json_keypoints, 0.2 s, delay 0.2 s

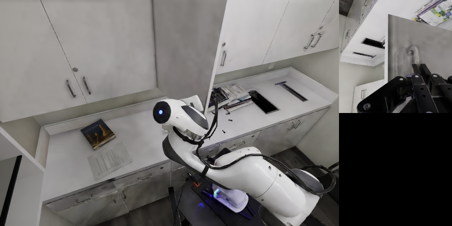R 268 71 601, 21 -75 -63, 97 26 1, 8. Camera -100 558 1185, 53 -47 -71, -67 -75 0
{"arm": {"points": [242.6, 161.4, 675.9, 253.9, 67.6, 600.6, 281.2, 75.0, 600.8]}}

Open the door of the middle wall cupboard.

{"arm": {"points": [269.1, 207.9, 683.6, 277.2, 117.7, 604.2, 296.8, 121.9, 604.1]}}
